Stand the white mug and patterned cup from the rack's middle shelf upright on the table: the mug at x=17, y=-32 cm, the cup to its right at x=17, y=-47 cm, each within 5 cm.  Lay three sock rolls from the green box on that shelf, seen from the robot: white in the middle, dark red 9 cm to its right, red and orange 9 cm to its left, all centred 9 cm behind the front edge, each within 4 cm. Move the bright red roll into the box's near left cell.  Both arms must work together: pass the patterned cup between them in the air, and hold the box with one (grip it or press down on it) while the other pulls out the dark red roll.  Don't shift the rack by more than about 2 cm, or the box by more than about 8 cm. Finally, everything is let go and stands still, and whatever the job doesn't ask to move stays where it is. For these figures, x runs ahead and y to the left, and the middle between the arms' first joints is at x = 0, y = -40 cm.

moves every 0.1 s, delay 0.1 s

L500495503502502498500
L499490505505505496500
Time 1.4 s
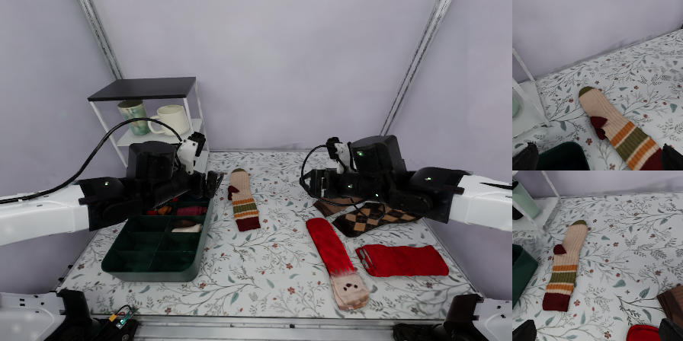C540 R541594356455553571589529535096 L467589364538537585589508456095

L488486513509506494500
L477480520513507491500
L460474530517505489500
L451467534521505487500
L446465537523505487500
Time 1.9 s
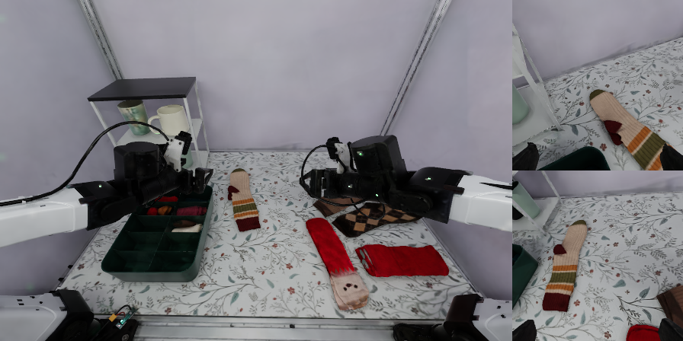C540 R541594356455553571589529535096 L455590372539531587590505458095

L446465537524506488500
L448466537524507490495
L449472537523507491495
L448478536521506493495
L447480536520505493500
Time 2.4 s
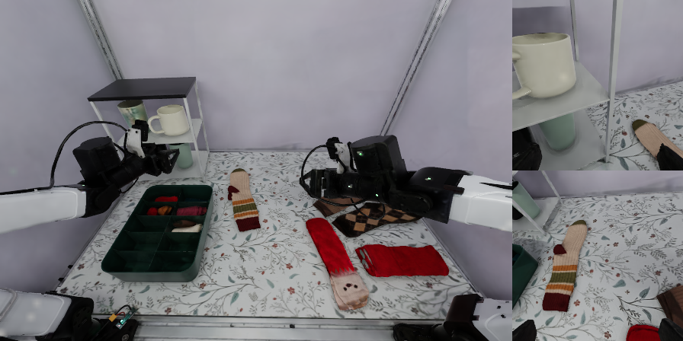C540 R541594356455553571589529535096 L426586389536510593593500464090

L452479534518504494500
L457474532518504494500
L472469523517504496500
L483470515515505498500
L495472507512505499500
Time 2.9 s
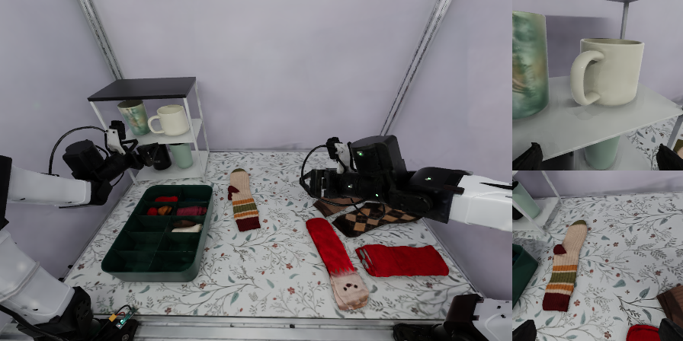C540 R541594356455553571589529535096 L405589402533498594594495467089

L501475503510505500500
L501479501508503501500
L501482501507503501500
L500484502506502501500
L500485502505502501500
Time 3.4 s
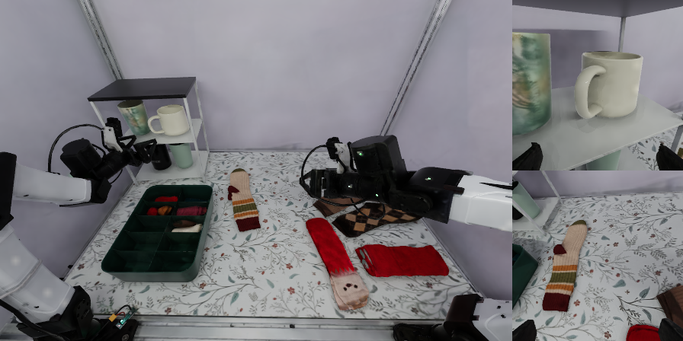C540 R541594356455553571589529535096 L405586403536492593593496464089

L500487502504501501500
L500492501
L500497500
hold
hold
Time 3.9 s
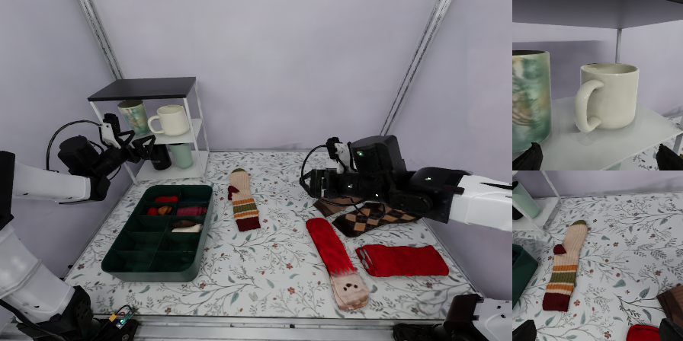C540 R541594356455553571589529535096 L405582404537489592593499463089

hold
L504496510500498499500
L510491520500496499500
L514490527500496499500
L516495529498496499500
L513504528496496499500
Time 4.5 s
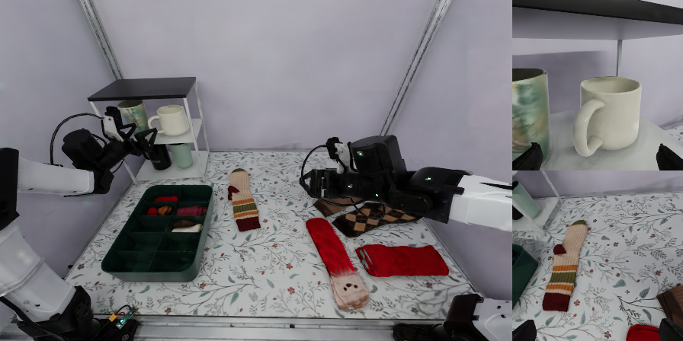C540 R541594356455553571589529535096 L409576409537485592593500463089

L508509527495496499500
L506512527495496500500
L507513527495496500500
L508514518493494501486
L510514508491493502486
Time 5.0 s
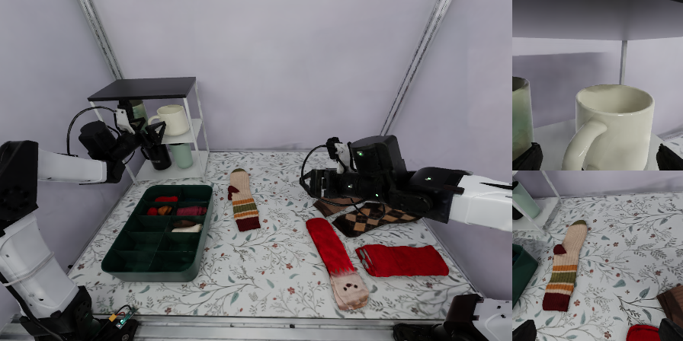C540 R541594356455553571589529535096 L411577418535486593594499465087

L510514500490492503478
L509511497490491503486
L508506493491491504478
L509503490492491504486
L511504489491492505478
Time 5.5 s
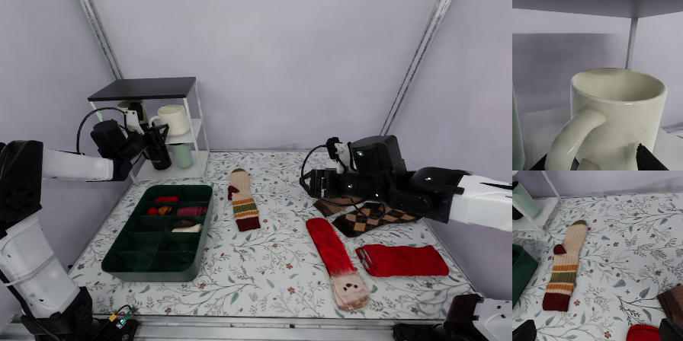C540 R541594356455553571589529535096 L414582420527497596596496473050

L512507488491492505487
L513508488491493505479
L513508488491494504487
L510508489493495504491
L506507491495497503500
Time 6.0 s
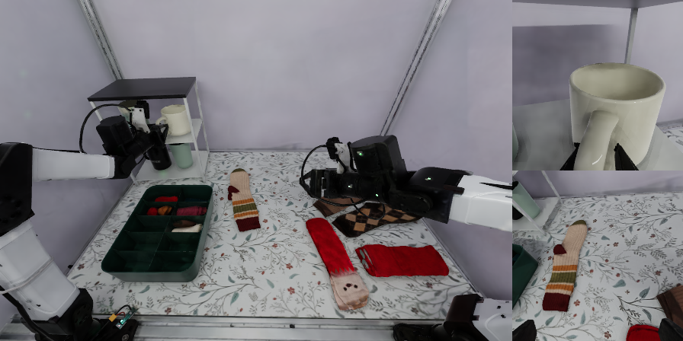C540 R541594356455553571589529535096 L418582418521504598598497479024

L503506492496498503500
L502505492497498503500
L502503492498498503500
L502501492498498502500
L503500493
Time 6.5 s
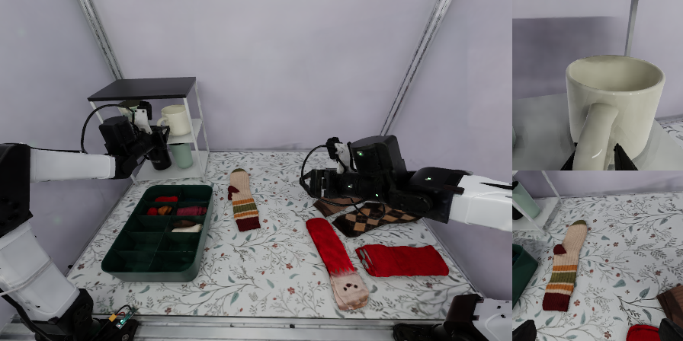C540 R541594356455553571589529535096 L418584418520507598598498480024

L502500495
L502501498
L501502499
hold
hold
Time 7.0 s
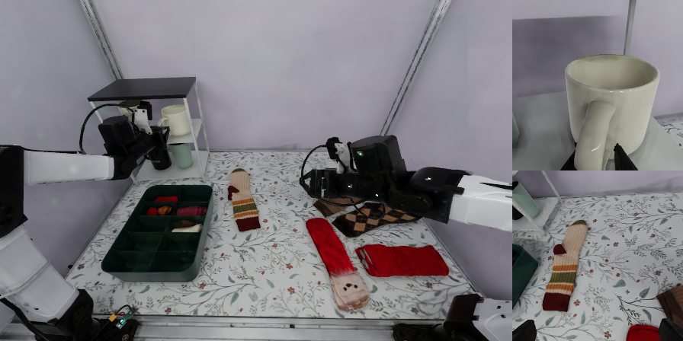C540 R541594356455553571589529535096 L419583416518508598598499482024

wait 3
L499501503503504499500
L498501505505507499500
L498501505505506499476
L499501506504505499476
L500503505503504499488
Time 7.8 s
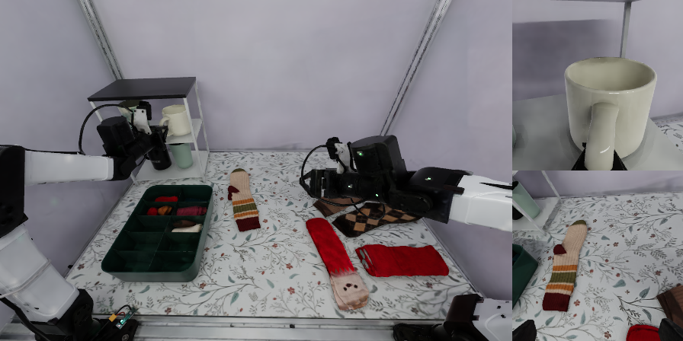C540 R541594356455553571589529535096 L419583416522506597598499478011

L500503505502503499490
L500504505502503499490
L500504505502503499490
L500497502
L499490499
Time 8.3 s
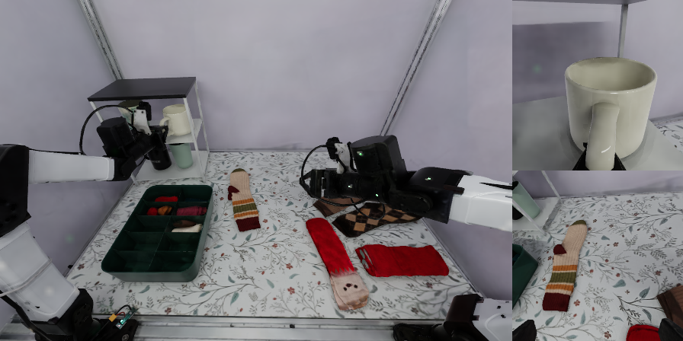C540 R541594356455553571589529535096 L419583417524504597597499476010

L498489482
L498488466
L498490449499499500490
L497490440
L497491440499499500490
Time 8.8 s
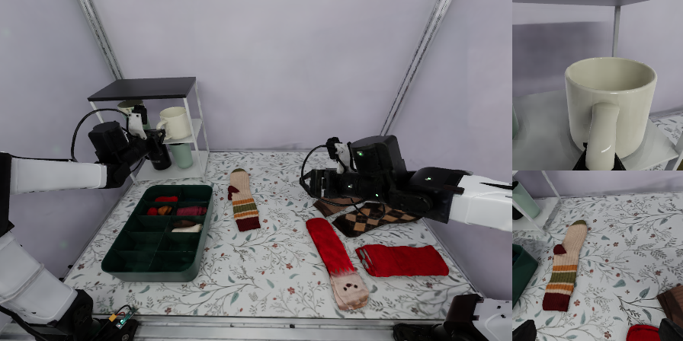C540 R541594356455553571589529535096 L419583407525505597597499475010

L497491442
L495491443499497500490
L493491444500496500490
L498490446502493499490
L504490449503490499490
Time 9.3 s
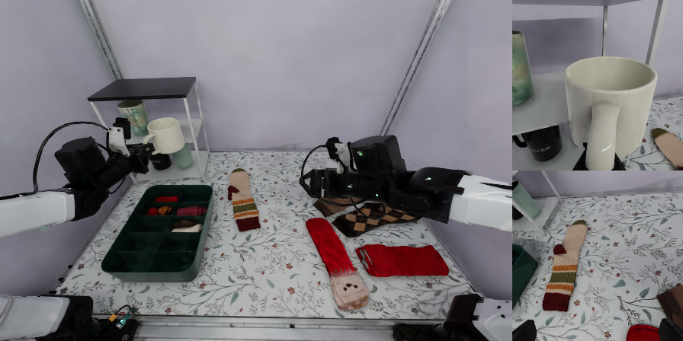C540 R541594356455553571589529535096 L418583385525507597597499475011

L527494453504492499490
L545487456508494498490
L556477457513496496490
L558471459515495493490
L554469461515493490490
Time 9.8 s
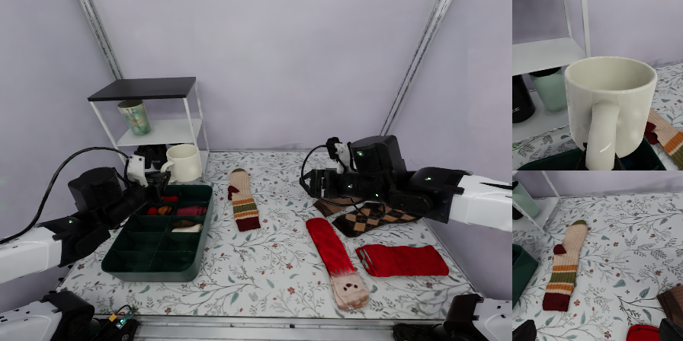C540 R541594356455553571589529535096 L439595364530518594595504469011

L551467464515491486490
L548470466514490484490
L546474466512489482490
L536478464510488480490
L528479464509487478490
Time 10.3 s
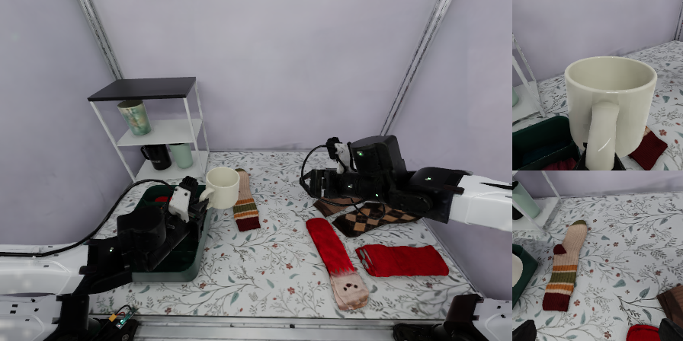C540 R541594356455553571589529535096 L470604343540518590590513458011

L515484461508486476490
L506490459506485475490
L495503455504486477490
L487516452502487480490
L484520455501488482490
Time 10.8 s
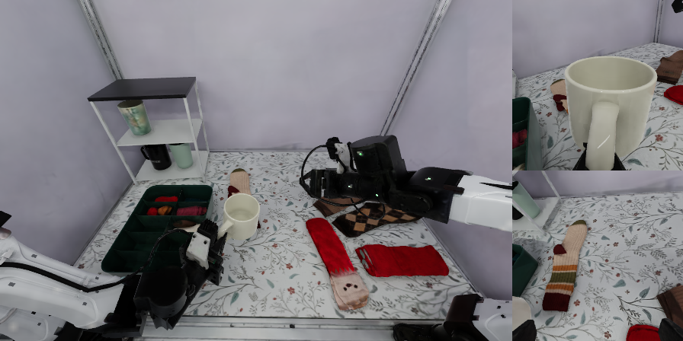C540 R541594356455553571589529535096 L480612324542511590589511456011

L486521458500490482490
L487520474500489483490
L486523487500488485490
L484521500501487488490
L484516506502486490490
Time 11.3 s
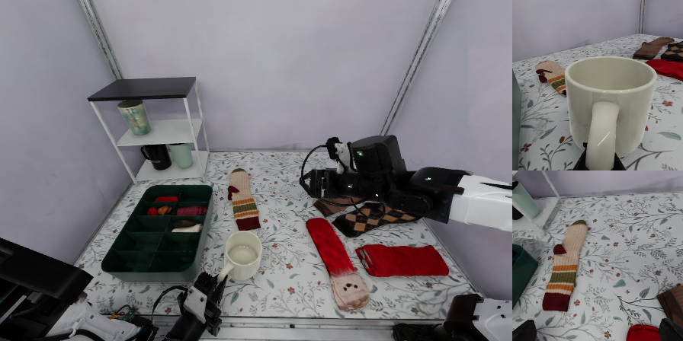C540 R541594356455553571589529535096 L480631308546511588588511453011

L486506507502487488490
L488506506502489492490
L490504505503490496490
L491501504503492500490
L492499503503492503490
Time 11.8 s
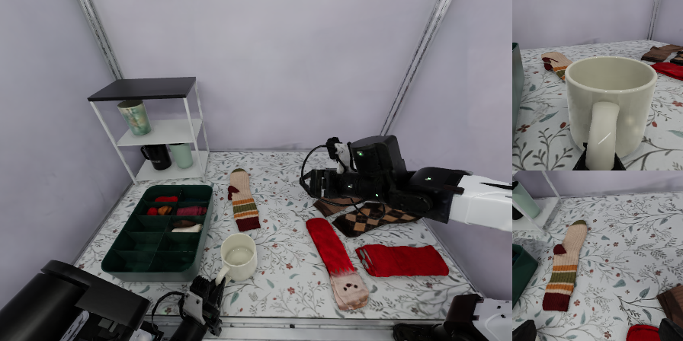C540 R541594356455553571589529535096 L478634309542506591591499458011

L492500503503493503490
L492500503503493504490
L492500503503494503490
L492500503503494503490
L492499503503495503490
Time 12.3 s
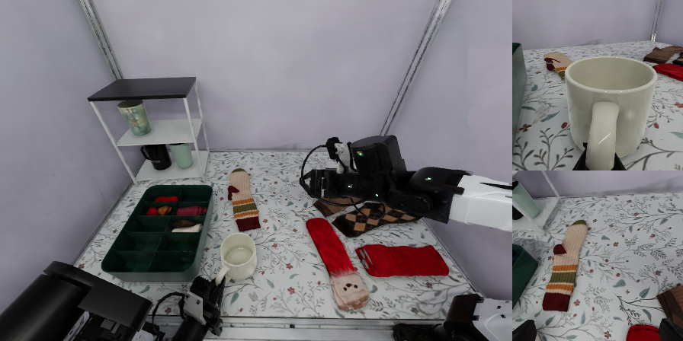C540 R541594356455553571589529535096 L478634310540506592592499460011

L493499502502495503490
L495499501502497502490
L498500501
hold
hold
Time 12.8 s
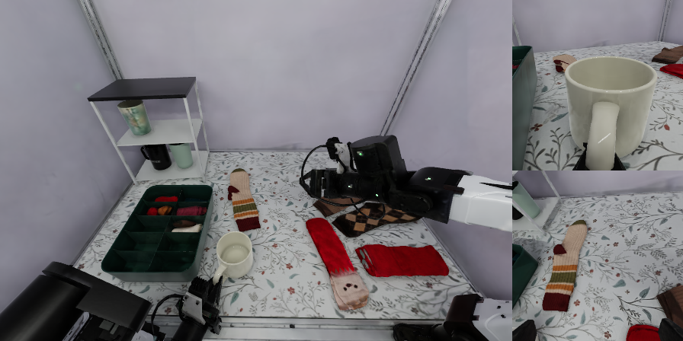C540 R541594356455553571589529535096 L476634310536504593593502464011

hold
hold
hold
hold
hold
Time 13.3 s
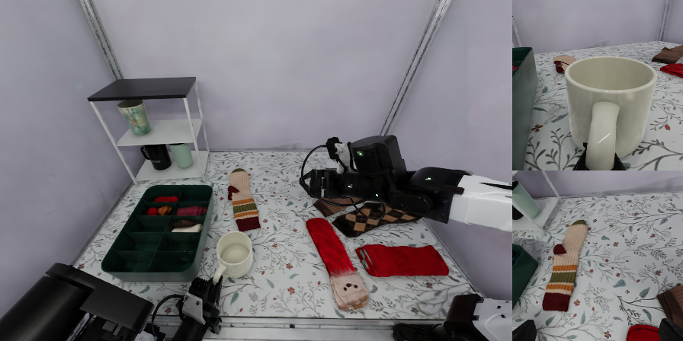C540 R541594356455553571589529535096 L476634310536504593593503464011

hold
hold
L500500499499501500540
L500500499499501500540
L500500499499501500535
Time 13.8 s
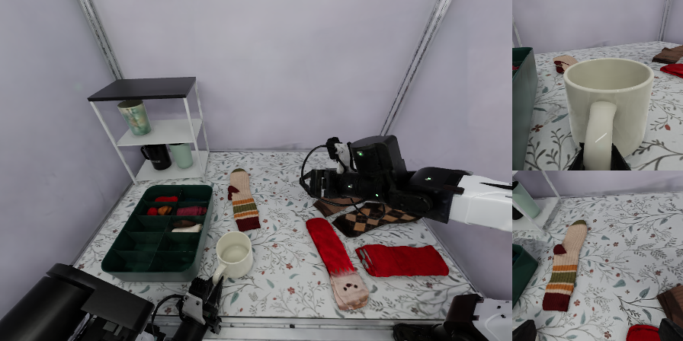C540 R541594356455553571589529535096 L476634310536504593593504464048

hold
L502498499
L502499499
hold
hold
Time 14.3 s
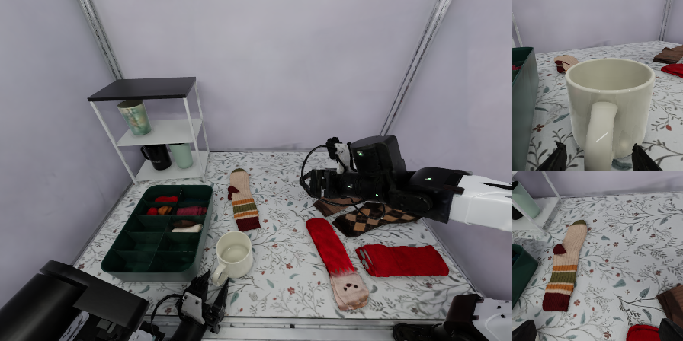C540 R541594356455553571589529535096 L476633310535504593593503464051

L499500500501500504500
L497499500502500507500
L495486498502500509500
L494475496502500509500
L496456494501500505500
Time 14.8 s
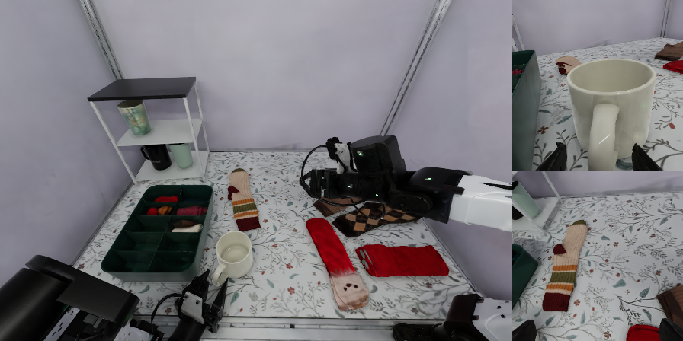C540 R541594356455553571589529535096 L475629310535505593593507464051

L498447492501500503500
L498447501502499503500
L500447509502498503500
L489460536503492506510
L483467558503487508510
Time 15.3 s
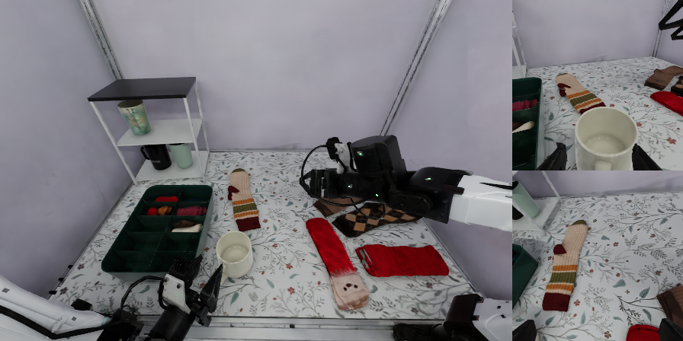C540 R541594356455553571589529535096 L474607311535504594594498465054

L477471575503483508513
L477472578503484507507
L476472576503486504512
L475469576503487502508
L473467572503489499509
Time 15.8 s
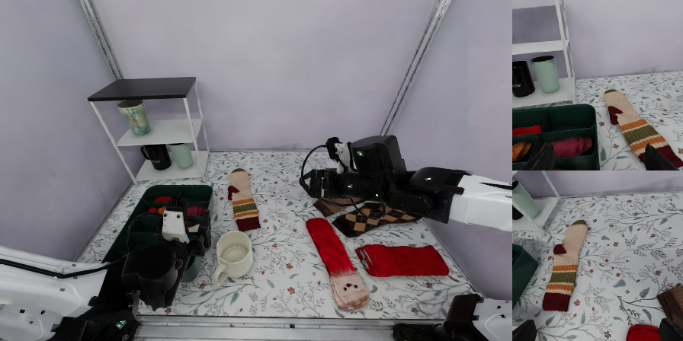C540 R541594356455553571589529535096 L459600339506505600600505494072

L471467570504491498500
L466471566504492498506
L462475565504493499500
L458479565504493500505
L456483566503492501500
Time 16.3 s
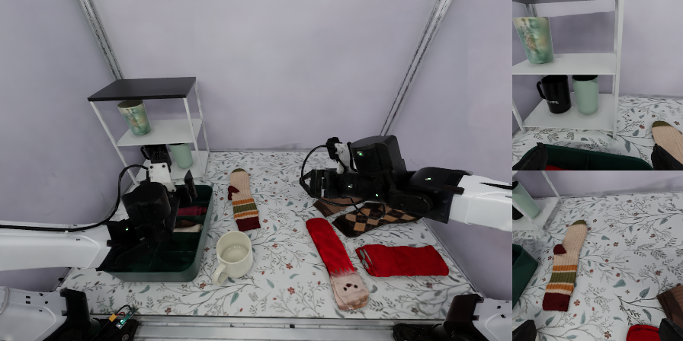C540 R541594356455553571589529535096 L436591368480503598598503520082

L455484566503492501506
L454482567504492501500
L453481567504492501506
L450482567504491501500
L455482562505492501505
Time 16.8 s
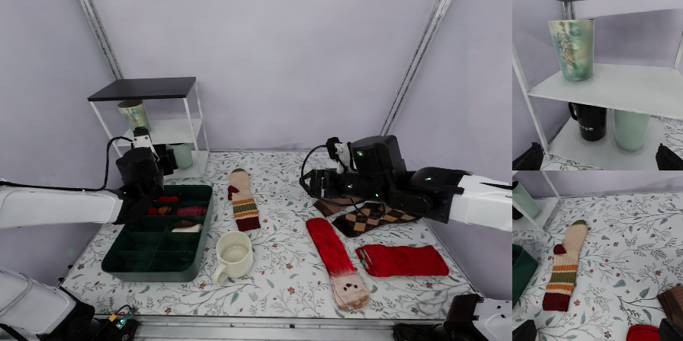C540 R541594356455553571589529535096 L414588390462503592592503538089

L459483557504493501500
L472487544503496502500
L482490534503498502500
L494494521
L501496514501502502500
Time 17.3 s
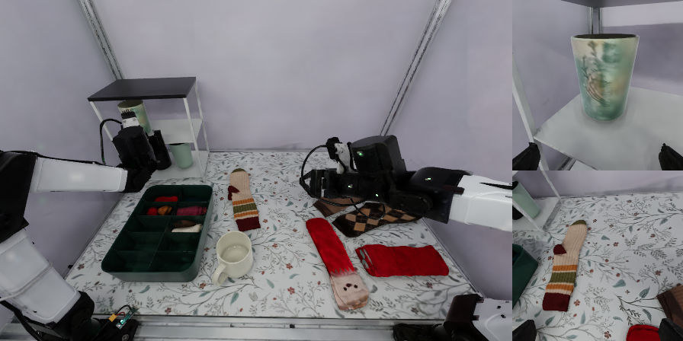C540 R541594356455553571589529535096 L398584406450501587587501550093

L503496510501503502500
L503494509502503502500
L503493509502503502500
L502493509503503502500
L502494508503502501500
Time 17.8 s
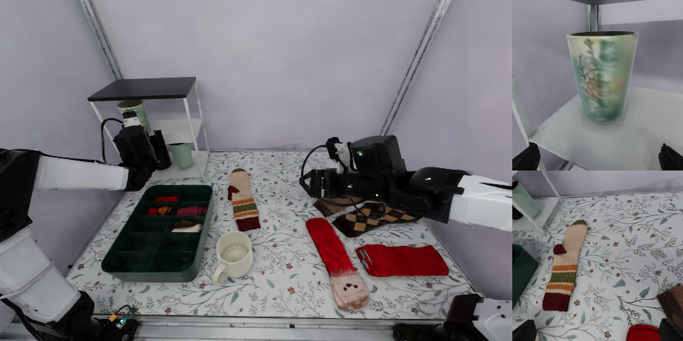C540 R541594356455553571589529535096 L398584407451501587587502549093

L501496506
L501497503
L500495501
L499496500
L499497500
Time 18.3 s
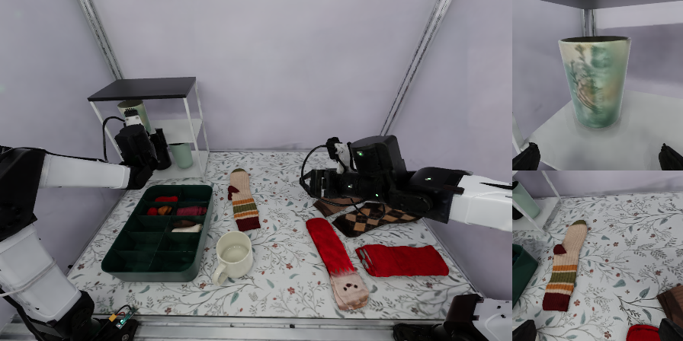C540 R541594356455553571589529535096 L399584409452500588588502548093

hold
hold
hold
hold
L495503509499502500500
L489504519499504500500
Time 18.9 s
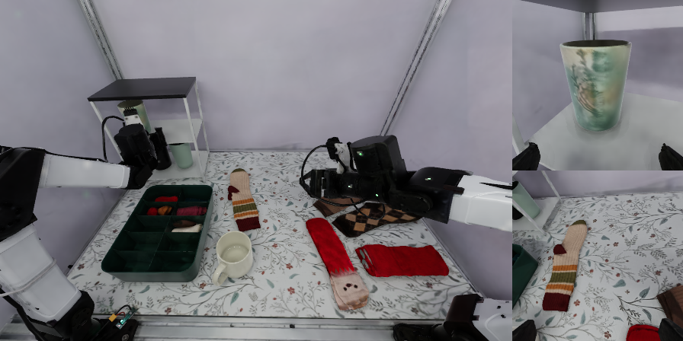C540 R541594356455553571589529535096 L399583409452499588588501548093

L484505527499504500500
L482507531498503500500
L487507530498503500500
L490506530498503500500
L492507526497503500500
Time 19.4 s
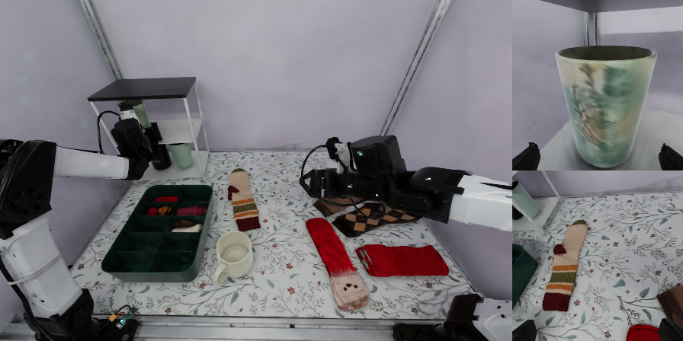C540 R541594356455553571589529535096 L391583419453497588588500547093

L492508524497502500500
L493508521496502500500
L494507520497501500500
L494508519497501500500
L494507518497501500500
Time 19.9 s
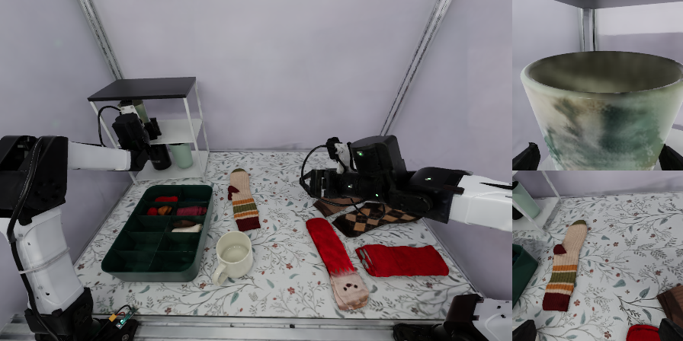C540 R541594356455553571589529535096 L387583428454497589589500546093

L496508512497501500500
L498508507496501500500
L501507502497501500500
L502506502497501500500
L502506501497501500500
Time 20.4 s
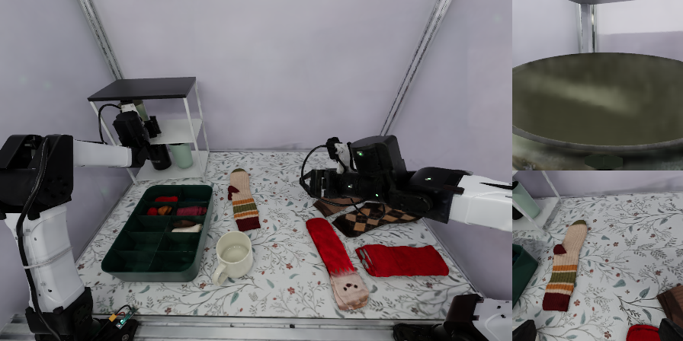C540 R541594356455553571589529535096 L385583432454497589589500546093

L502506501
L502506501
L502504501
L501502501
hold
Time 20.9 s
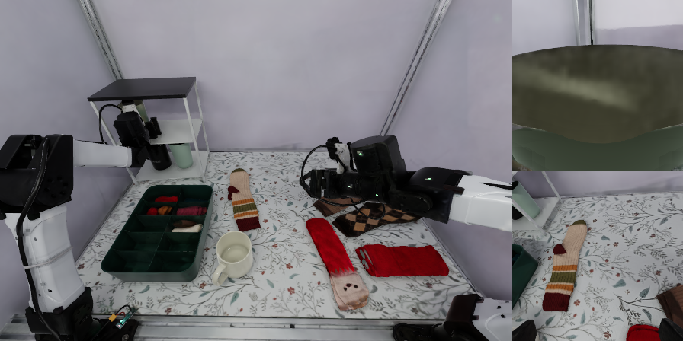C540 R541594356455553571589529535096 L385584432454499589589502546093

hold
hold
hold
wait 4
L500500500501500500460
L501500500501500500460
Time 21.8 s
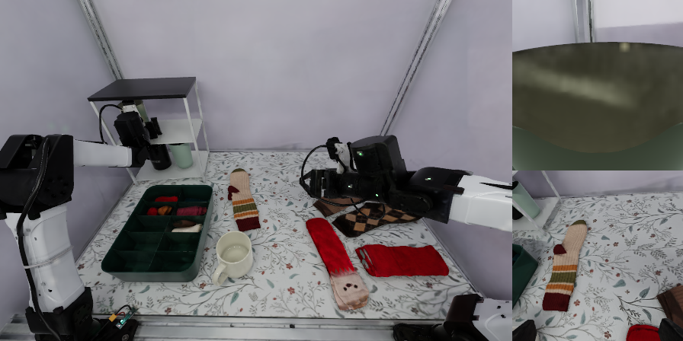C540 R541594356455553571589529535096 L385585432454500589589502546079

L500500500501500500460
L500499499501500500460
L500499499501500500460
L500499499501500500460
L503497491
